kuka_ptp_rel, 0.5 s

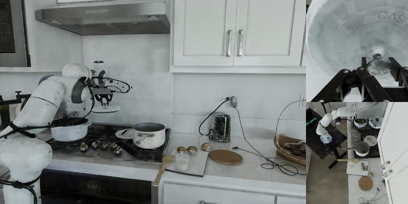R joints 38 39 18 -59 -10 120 -5, 547 635 235, 22 33 -92, -84 55 0, 38. Camera 37 -803 498, 55 82 -16, 83 -55 1

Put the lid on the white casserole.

PTP_REL {A1 -5.62, A2 -13.17, A3 6.23, A4 -21.87, A5 5.23, A6 7.28, A7 -10.64}
GRIP(0.0)
